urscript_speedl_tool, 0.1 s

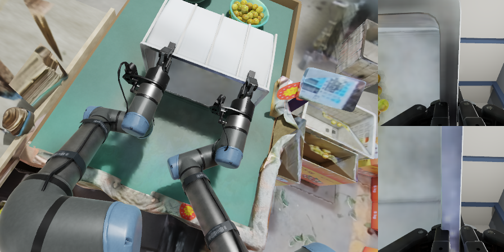R 304 538 403, 31 -6 95, -5 -100 -5, 9. L 32 546 490, 32 -6 95, -5 -100 -5, 9. Camera 858, 15 92 35, 99 -16 0

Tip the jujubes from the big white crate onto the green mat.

speedl(in_tool([-0.004, 0.004, -0.013, -0.14, 0.00, -0.03]), a=5) # right
rq_move(254) # right
speedl(in_tool([-0.003, 0.004, -0.010, -0.14, -0.04, 0.00]), a=5) # left
rq_move(255) # left
